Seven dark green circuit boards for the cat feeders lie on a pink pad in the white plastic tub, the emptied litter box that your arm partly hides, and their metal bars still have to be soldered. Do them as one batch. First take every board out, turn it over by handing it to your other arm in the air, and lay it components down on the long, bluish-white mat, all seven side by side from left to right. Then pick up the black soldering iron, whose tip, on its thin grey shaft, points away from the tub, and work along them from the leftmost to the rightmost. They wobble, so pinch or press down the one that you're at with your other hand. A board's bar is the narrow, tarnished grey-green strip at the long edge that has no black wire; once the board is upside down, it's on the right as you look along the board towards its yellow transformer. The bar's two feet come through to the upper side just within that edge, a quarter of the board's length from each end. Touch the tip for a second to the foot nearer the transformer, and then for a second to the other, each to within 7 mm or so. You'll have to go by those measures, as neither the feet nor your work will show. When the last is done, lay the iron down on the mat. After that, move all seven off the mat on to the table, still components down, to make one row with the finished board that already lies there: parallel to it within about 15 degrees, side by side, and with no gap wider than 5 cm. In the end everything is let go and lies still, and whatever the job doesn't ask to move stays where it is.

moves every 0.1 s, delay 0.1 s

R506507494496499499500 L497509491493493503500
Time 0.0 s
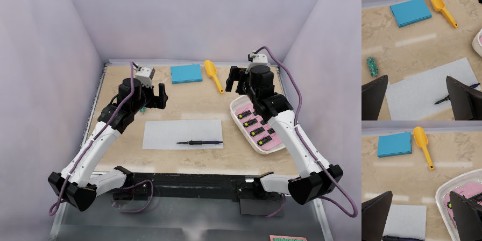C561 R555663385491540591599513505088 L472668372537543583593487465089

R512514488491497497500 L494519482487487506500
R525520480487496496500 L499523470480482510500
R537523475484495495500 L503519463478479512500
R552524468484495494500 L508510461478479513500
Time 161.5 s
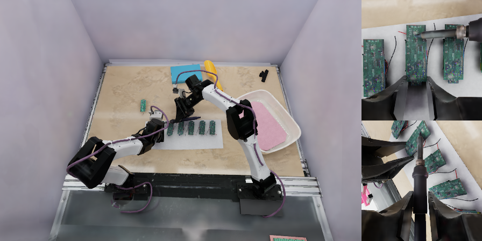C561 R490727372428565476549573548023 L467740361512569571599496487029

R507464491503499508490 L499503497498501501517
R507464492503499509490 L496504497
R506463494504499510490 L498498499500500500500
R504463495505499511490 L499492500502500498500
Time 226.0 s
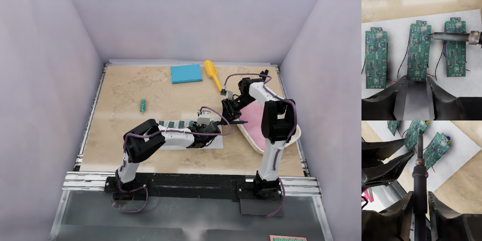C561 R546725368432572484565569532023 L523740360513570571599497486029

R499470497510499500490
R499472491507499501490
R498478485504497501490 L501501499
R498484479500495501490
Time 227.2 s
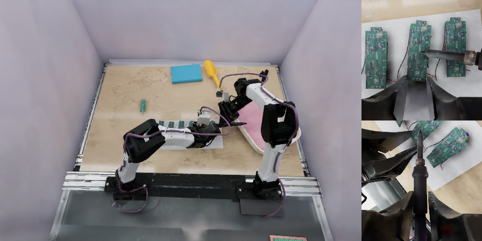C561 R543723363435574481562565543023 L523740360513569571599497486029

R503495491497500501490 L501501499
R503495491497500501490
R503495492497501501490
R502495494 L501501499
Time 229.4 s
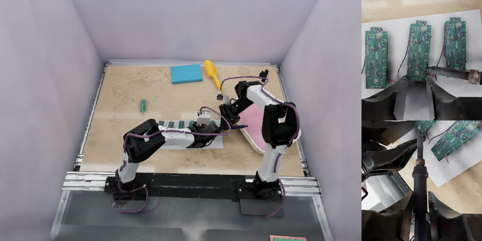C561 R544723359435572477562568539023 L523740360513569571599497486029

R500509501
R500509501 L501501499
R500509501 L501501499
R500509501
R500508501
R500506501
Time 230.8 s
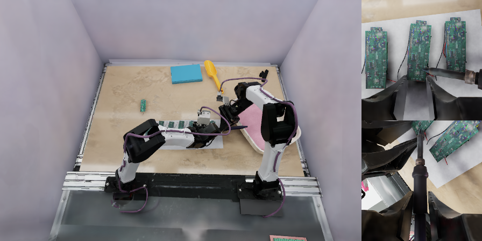C561 R544725359434571475561570538023 L523740360512569571599497486028

R501501502
R501501501
L501501499
hold
hold
hold
L501501499
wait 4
L501501499
hold
hold
L501501499
hold
R501493502503500499490
R500485503507500500490
R500478503509500500490 L501501499
R500472504512501500490
R503470504509502501490
R505470502505503503490 L501501499
R507474501501504503490 L501501499499501500519
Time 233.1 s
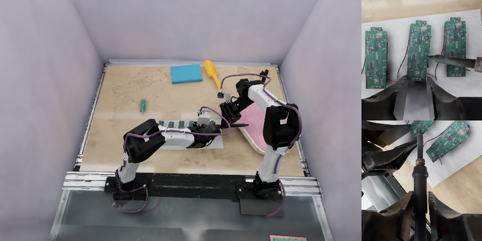C561 R545721362437576484563562547023 L523740360512569571599497486028

R509476500498505504490 L501501499499501500519
R512478499497506504490 L501501499499501500517
R512480497497506504490 L495503500
R511483497497506504490 L496497500499500501500
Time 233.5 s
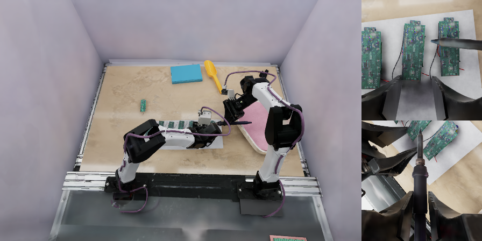C561 R550719365436576488565562543023 L525740359515569571599494485046

R510484497497506504490 L497491501500500500500
R510485498498506504490 L499481502501500497500
R511485499498506504490 L501471503502500495500
R511486500498506504490 L504466498502500495500
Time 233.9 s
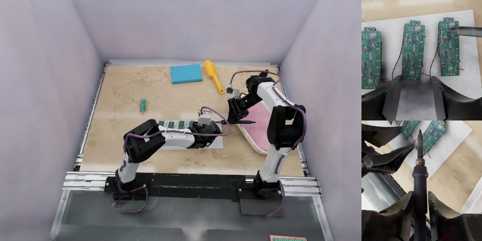C561 R554718366436576491568562539023 L525740359515570570599494484046

R510487500498506504490 L508461494502499495500
R508492499498505505490 L527461496503498495500
R505497498497505505490 L547460498505498494500
R501500496497504505490 L553467506506497492500
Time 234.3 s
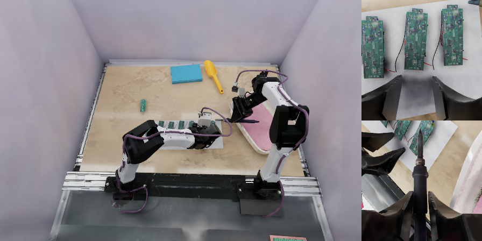C561 R559718368435576495570562536023 L528737355515572567598495483046

R498503494497503505490 L542485512506496495500
R495502492497503505490 L518495514505495498500
R495499492497502505490 L509493518506495498500
R495496494497502505490 L508480518507495495500
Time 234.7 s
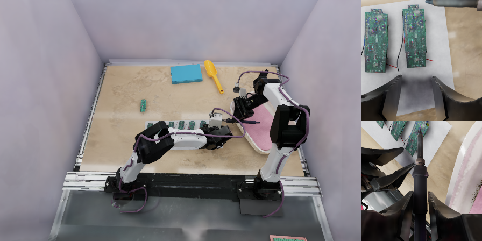C561 R559720368435576496570562535023 L536740354515573566598495483046

R495494495497502505490 L508479517507495494500
R495493494497502505490 L509479516507496495500
R495493494497502505490 L509479516507496495500
R495494494497502505490 L509479516507496495500
R495494494497502505490 L508479516507496495500
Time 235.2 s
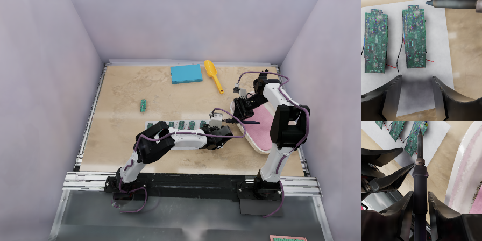C561 R560721368435576496570562534023 L537740355515573567598495483046

R495494495498501504490 L508479514506497495500
R496494496498500503490 L507481512506497495500
R497495497 L505485509504498496500
R498496498 L503489506503499497500
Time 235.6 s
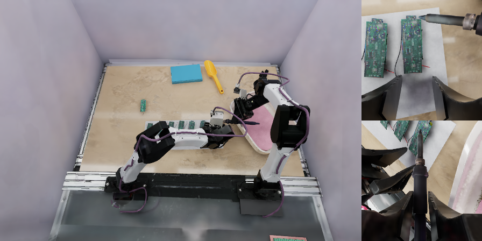C561 R558720367432573495568566532023 L538737357515570570599494485046

R499497500 L502491503501499497500
R500498501 L503493501
R500498502 L503493500
R500498502 L503493500
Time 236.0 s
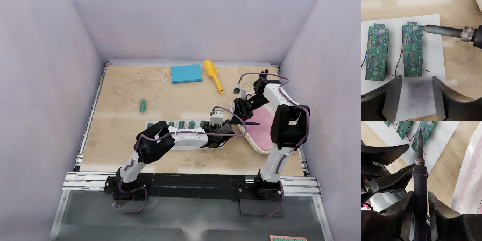C561 R558719366432573494568566531023 L538737358514569571599493486046

R500499502 L502494499
R500499502 L501495499
R501499502 L501496499
R501499503 L501498499
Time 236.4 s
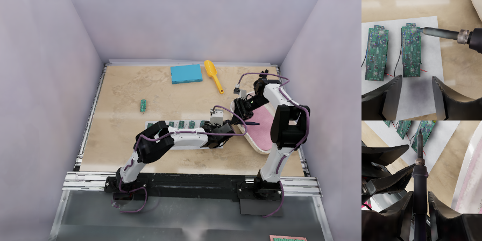C561 R558719366432573494568566531023 L539735358515569571599492486046

R501499502
L500502499
L500503499
L500503499
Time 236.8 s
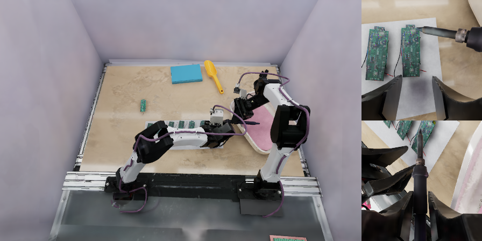C561 R558719366432573495568566532023 L539735359516568571599491487046

L500502499
L500502499
L500502499
L498508500499501502500
L496514501499501504500
R501502500 L495519501498501505500
R501504499499500499490 L494523501498501506500
R502506499 L494525500498501506500
R502507498 L495526498498502506500
R502507498 L495524497498502506500
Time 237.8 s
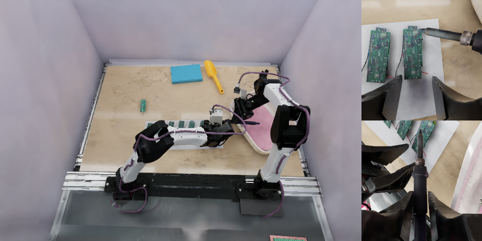C561 R558719366432573495568566532023 L538736359515569571599492487046

R502507498 L495521497498502506500
R502507498 L495520497498502506500
R502507498 L495520497498502506500
R502507498 L495520497498502506500
R502507498 L495519497498502506500
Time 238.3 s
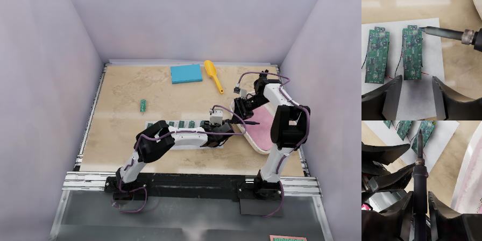C561 R558719367432573495568566532023 L539737359514569571599492487046

R502506498 L495517497498502505500
R501505498 L496511498499502503500
R501504499 L497505499
R501503500 L497505499
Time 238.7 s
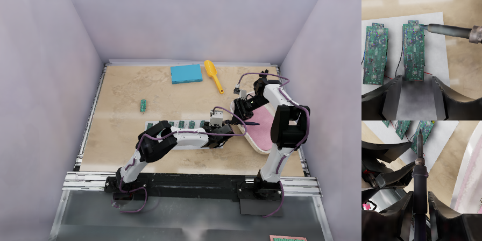C561 R558720366432573495568566531023 L538740359513570570599495486046

R501502500 L496505499
L496505499
L496505499
R500503500498500501490 L494505499
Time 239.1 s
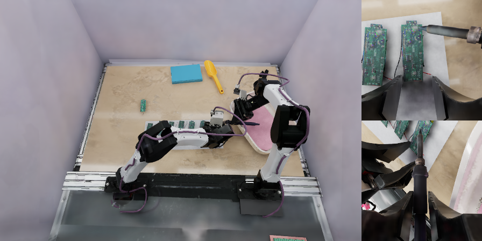C561 R559720366432573494569566532023 L538740359514570570599496485046

R500506500497500501490 L492505499
R500509499495501501490 L492505499499499501468
R500511499494501501490 L492505499499499501468
R500512499493501502490 L494505499498499501476
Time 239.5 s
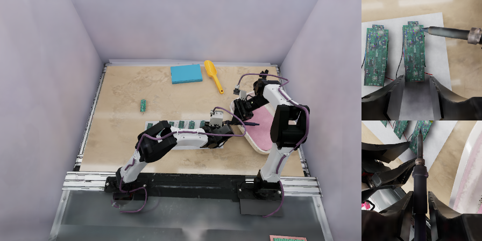C561 R559722366432573493569566530023 L537740360513569571599497484028

R500511499494501502490 L496505497498499500487
R500509499495501502490 L496505497498499500487
R499506499496500501490 L496505497498499500487
R498503500497500501490 L496505497
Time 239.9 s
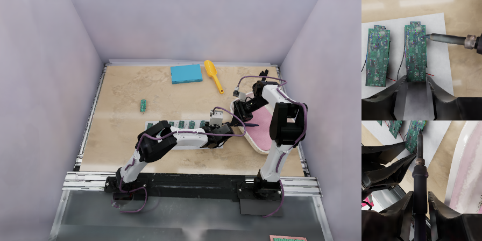C561 R559724366432573491569567528023 L537740360513569571599497484028

R498502500497500501490 L496505497
R498502500497500501490 L496504497
R498502500497500501490 L496505497
R498502500497500501490 L496505497
R498502499 L496504497
R498502499 L496504497
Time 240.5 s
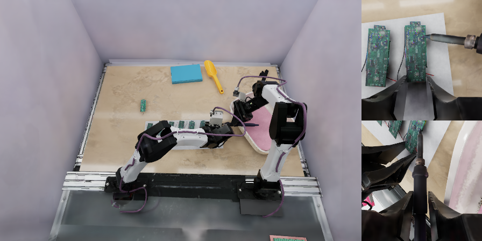C561 R559725366432573490568568527023 L537740360513569571599497484028

R499502499 L496504497
L496505497
L496504497
L496504497
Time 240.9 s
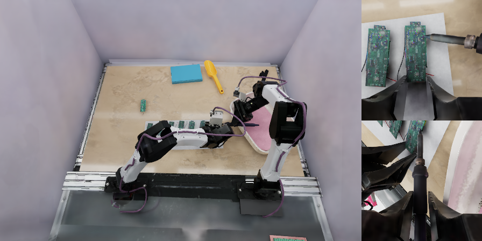C561 R559725366431572490568569525023 L537740360513569571599497484028

L496504497
L496504497
L496504497
L496504497
L496504497
L496505497
L496505497
L496504497
L496504497
L496505497
L496505497
L496504497
L496505497
L496504497
R500492501504500500490 L496504497
R500483502507500499490 L496504497
R500476503510500499490 L496504497
R500469503513500498490 L496504497
R501471496515493499490 L496505497
R502476489515485500490 L496505497
R502485487515476500490 L496504497
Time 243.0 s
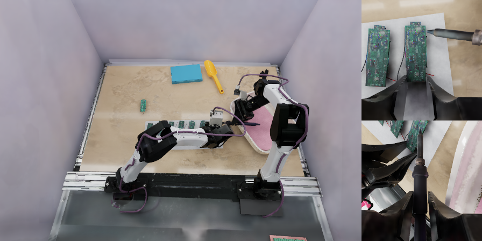C561 R560721366433574493569565532023 L537740360513569571599497484028

R502492485513470500490 L496505497
R501496490513470500490 L496505497
R500501496512473500490 L497505497
R499504500508480501490 L496505497
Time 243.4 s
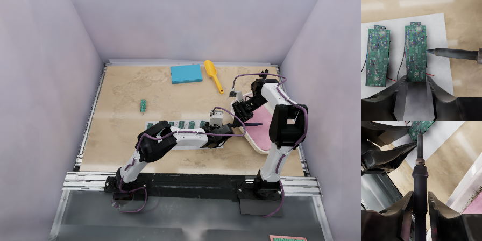C561 R560722362438576483556559558023 L537740360513569571599497484028

R499503503505486501490 L496504497
R499497504504492502490 L496504497
R499492503504496502490 L496504497
R498489501503498502490 L496505497
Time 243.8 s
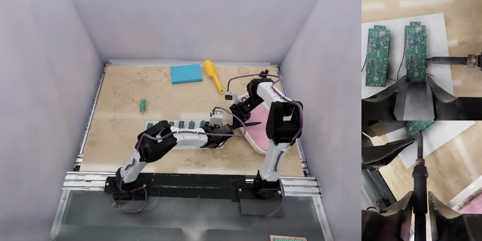C561 R560726363440577478549557566023 L537740360513569571599497484028

R498489501 L496505497
R498489501 L496505497
R498489501 L496504497
R498489501 L496504497
